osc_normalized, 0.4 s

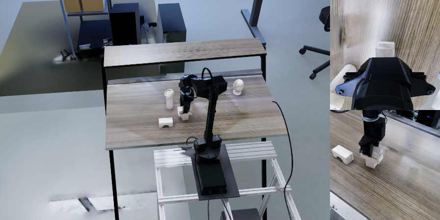R 249 49 65, 1 0 -100, -99 -16 -1, 28. Camera -757 253 1090, 70 -8 -71, -12 -99 0

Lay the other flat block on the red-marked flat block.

[-0.002, 0.000, -0.004, 0.000, 0.000, 0.000, 0.35]
